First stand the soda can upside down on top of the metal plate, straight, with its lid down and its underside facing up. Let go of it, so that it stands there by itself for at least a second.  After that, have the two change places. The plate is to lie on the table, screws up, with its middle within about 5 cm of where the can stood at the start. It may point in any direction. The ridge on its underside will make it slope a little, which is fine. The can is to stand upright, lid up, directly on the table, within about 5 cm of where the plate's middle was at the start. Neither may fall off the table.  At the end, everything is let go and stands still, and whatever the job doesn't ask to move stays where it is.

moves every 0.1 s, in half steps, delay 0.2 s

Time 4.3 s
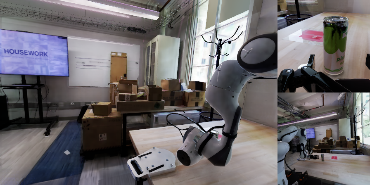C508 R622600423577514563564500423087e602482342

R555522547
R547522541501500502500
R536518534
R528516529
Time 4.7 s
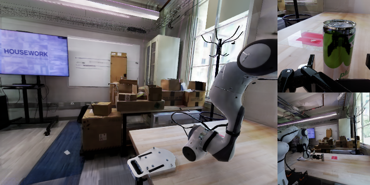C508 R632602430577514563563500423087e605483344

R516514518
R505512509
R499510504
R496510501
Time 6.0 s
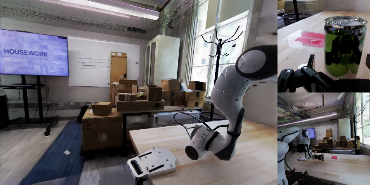C508 R635604434576515563564500423087e607485346

hold
R501498497500500500460
R501498497500500500460
R501498497500500500460
R501498497500500500460
R501498497500500500460
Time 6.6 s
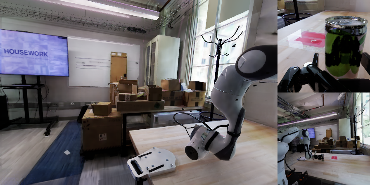C508 R635604434576515563564500423065e607485346

R501498497500500500460
R501498497500500500460
R501498497500500500460
hold
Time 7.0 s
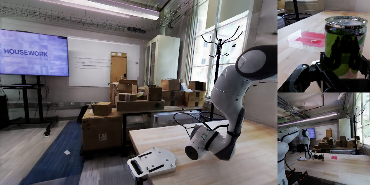C508 R635604434576515563564500423054e607485346

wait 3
R501472497
R501448497
R494410496
R486376496
R455354485513502506490
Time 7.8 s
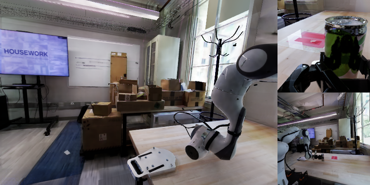C508 R636601433576515563564501423054e608482344

R429344470524502515490
R401370454547504533490
R385396443565504546490
R383432439580504558490
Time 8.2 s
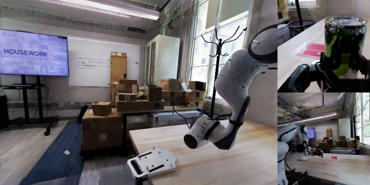C508 R627583433575514565564512424054e608472338

R388460442586504563490
R397476447589504568490
R401482454590504570490
R400486459589504572490
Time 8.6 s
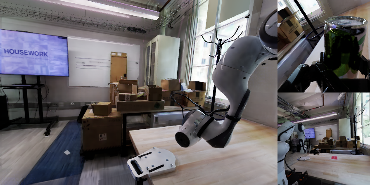C508 R609576425571510570553559439054e603467331

R398490460589502572490
R395492463587500575490
R393494463586500575490
R392496466584498578490
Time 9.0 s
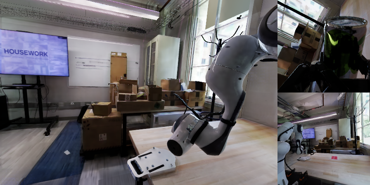C508 R593574419566505575524593473054e596468329

R392496466582498578490
R392496466580496579490
R391498464580496579490
R391498464579494581490
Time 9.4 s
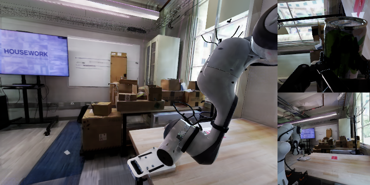C508 R577573414561500579484598512054e589472328

R393500463577494582490
R393500463575492583490
R393500463573492583490
R390500460572490584490
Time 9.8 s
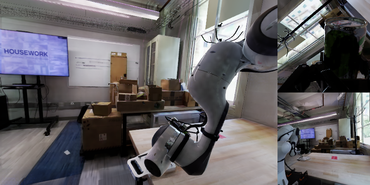C508 R561573408556495583445572542054e582477326

R385500458572488584490
R369500452563490576490
R352500447555490566490
R350510446538496545490
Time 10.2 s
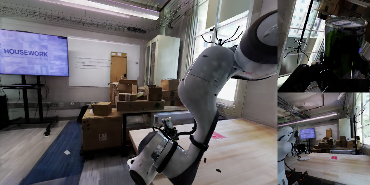C508 R544572402552490585419525552054e574483323

R355520448525502524490
R390546460514506510490
R421568471509510503490
R458572486506512500490
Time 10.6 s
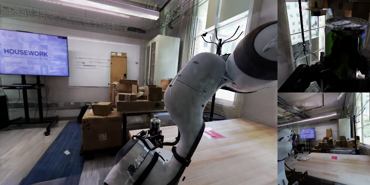C508 R522573395548488587413501549054e566493318

R480566496506512498490
R492542501505510496490
R494518500505508496490
R493500498505506496490
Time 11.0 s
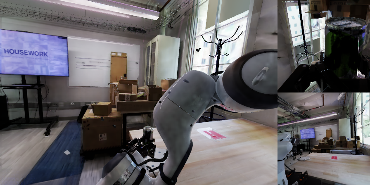C508 R517584393551489585414500551054e561504316

R492492494505504496490
R492490494504504494490
R496494493503504495490
R498500494501504496490
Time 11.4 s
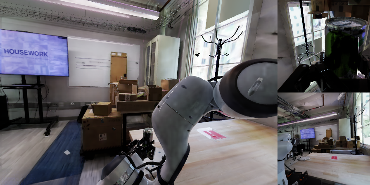C508 R517584394552488585414499552054e560507316

R503502495
R504502499
R504502501
R503500503
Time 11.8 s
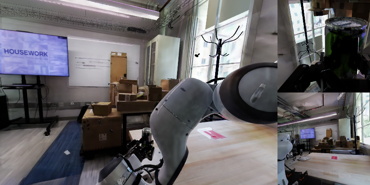C508 R516583393552486584415500553054e559509314

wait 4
R502506499
R502512499
R500514500
R499520498
R497522499
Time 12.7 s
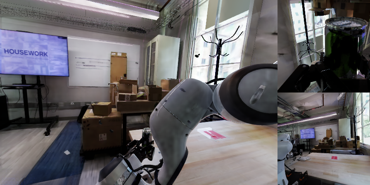C508 R516584393553486584416500554054e559509314

R497522499
R496522499
R494524500
R494520500
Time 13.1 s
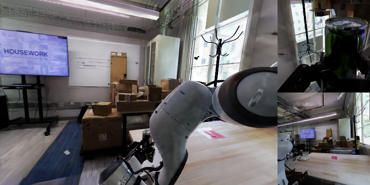C508 R517586392553486584416501554054e559511314

R494522500
R492522501
R492520502
R492522502
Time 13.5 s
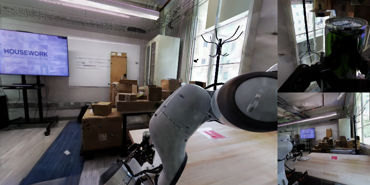C508 R517589392553486583416501554054e558513314

R492524502
R492522502
R492522502
R490524503
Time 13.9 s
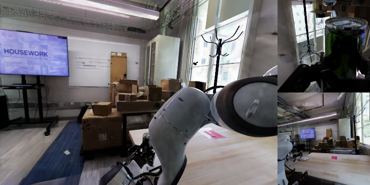C508 R517591392554486583416502555054e558515314

R490522503
R490524503
R490524503
R491522505
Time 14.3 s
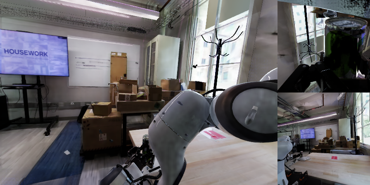C508 R517593392554486583416502555054e558517314

R491524505501496504490
R489526506501496504490
R489524506501496504490
R489524506501494504490
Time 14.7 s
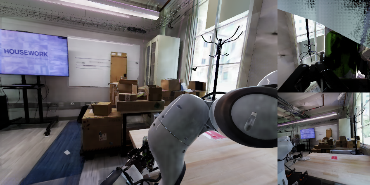C508 R517595392554486583417502555054e557519313

R489524506501494504490
R489526506501494504490
R487526506501494504490
R487528506501494504490
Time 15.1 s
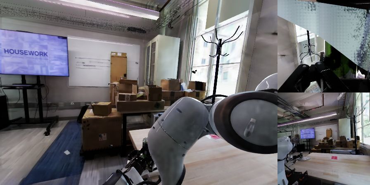C508 R518598392554486583417502555054e557521313

R500500500500500500490
R500500500
hold
hold
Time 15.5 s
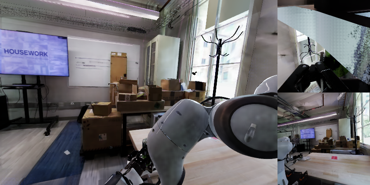C508 R517598392554485583417501555054e557522312

R500500500500500500533
R500500500500500500533
R500500500500500500533
R499502498500500500526
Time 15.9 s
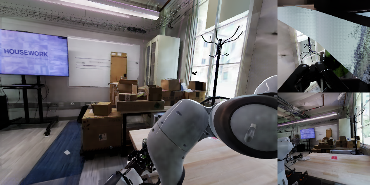C508 R517598392554485582417501555061e557522312

R499502498500498500516
R499502498500498500508
hold
hold
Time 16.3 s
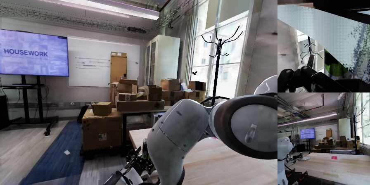C508 R517598392554485582417501555087e557522312

hold
hold
hold
hold
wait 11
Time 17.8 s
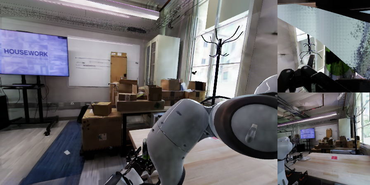C508 R517598391554484583416502555087e557522312

hold
hold
hold
R500502500500500500460
R500502500500500500460
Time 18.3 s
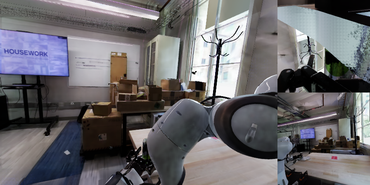C508 R517598392554485583416501555087e557522312

R500502500500500500460
R500500500500500500460
R500500500500500500460
R500500500500500500460
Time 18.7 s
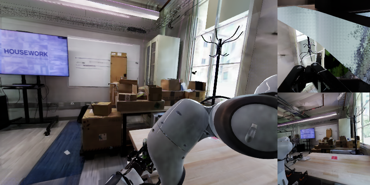C508 R517598392554485583416501555055e557522312

R500500500500500500460
R500500500500500500460
hold
hold
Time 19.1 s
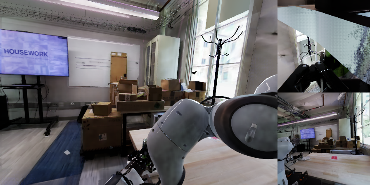C508 R517598392554485583416501555054e557521312

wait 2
R500478500
R500456500
R500422500
R500392500499500503490
R506372492484506482490
R513362483467514462490
R526382470446520438490
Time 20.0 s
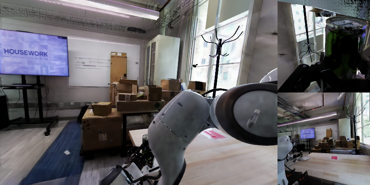C508 R517588393554485583416502555054e558513313

R533404460433524423490
R540436449423526413490
R545456443420526410490
R547474443418526409490
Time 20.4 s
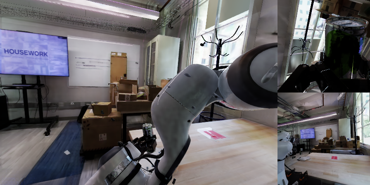C508 R520575389559492580429543556054e560499313

R546480441418524409490
R546482441416524410490
R544482441413522413490
R544480441411522413490
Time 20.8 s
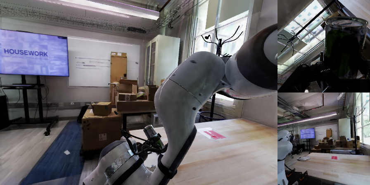C508 R527575381565498576464587534054e562493312

R542478442408520417490
R543480444406518419490
R543482444404518420490
R541486445403516422490
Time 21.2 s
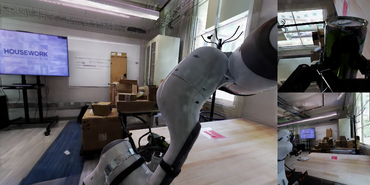C508 R533577373572504569504599491054e564490313

R539492445402514425490
R538500448399512428490
R536506450397510430490
R533516453396508433490
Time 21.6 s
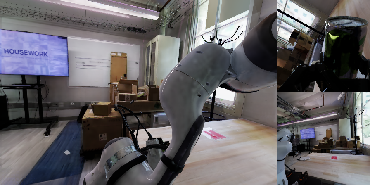C508 R539579365578509562535575445054e565488315

R530526457395506435490
R523550461407506446490
R519576467421506456490
R507590477448504471490
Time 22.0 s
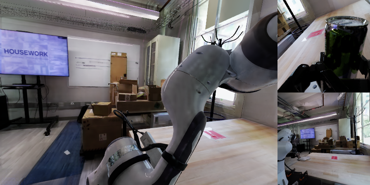C508 R545583359582513555549532419054e567489317

R499596485469504483490
R489582491484504490490
R485566499492504494490
R478546505496504495490
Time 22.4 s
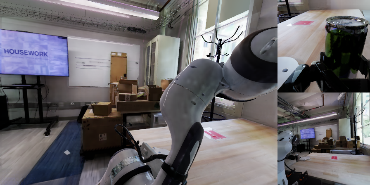C508 R549597355585515551551502414054e566496320

R475532508
R476522510
R476518510
R478510509
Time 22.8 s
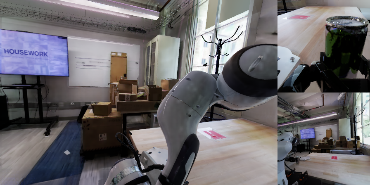C508 R549604354586516549550500413054e564501320

R480510509
R479510507
R481510506
R481510506
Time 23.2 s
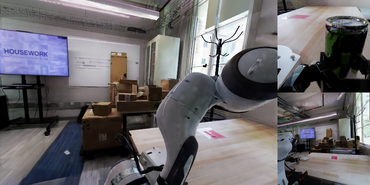C508 R549604355586515549550500413054e563503320

R481510506
R485510505
R487510504
R489510506
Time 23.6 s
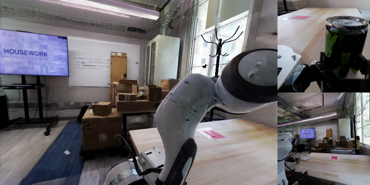C508 R548603355586514549550499413054e563503319

R489510506
R489510506
R489510506501500502533
R489510506501500502533
R489510504501500502533
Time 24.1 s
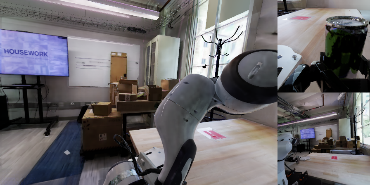C508 R548603355586514549550499413054e563504319

R490508503501500502526
R494502502501500502516
R497496503500500500508
R499494503
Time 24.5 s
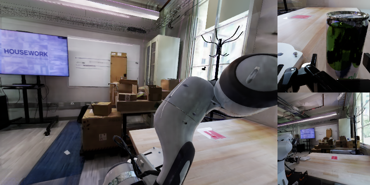C508 R546606355586514549550500413087e562506319

R501494502
R502494499
R502494499
R502494499
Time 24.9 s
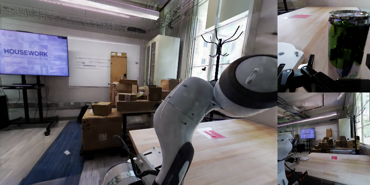C508 R546605356586514549550500413087e562506318

R502494499
R502494499
R484486489
R463478478
R435468462502504506500
R414460450504512511500
R410464458507530529500
R417472470510546545500
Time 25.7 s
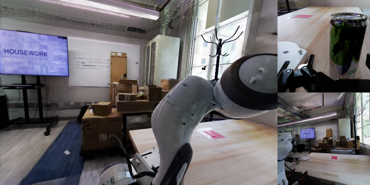C508 R539602353585516551551502414087e560506316

R431486495515560558500
R446494514517568564500
R452506526517570570460
R456512531517570572460
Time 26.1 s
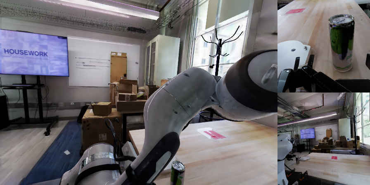C508 R526597351587533535531517407087e560505314

R456512531517568572460
R455508529519568570460
R454504528519566570470
R456502525518566568479
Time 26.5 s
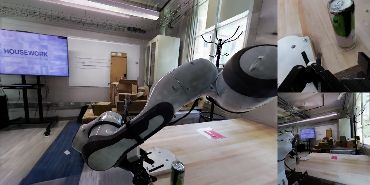C508 R519598358578561513493529405055e566500322

R459500522518566568489
R463498523517566566500
R467500521517566566500
R469500521517566566500
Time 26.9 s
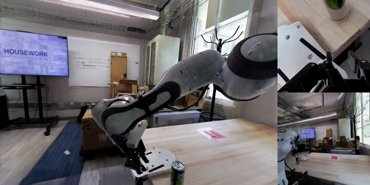C508 R509599365553585500456528415034e576492330

R471504520517568564500
R471506520515568565500
R468518523512560555500
R464526526509552547500
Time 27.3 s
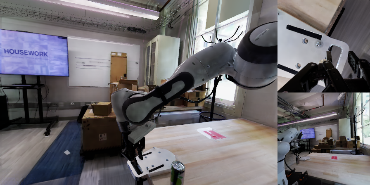C508 R501601373521598498426514434034e587484335

R469532521506538530500
R473534519501526516500
R480524511501516508500
R481516506500512506500
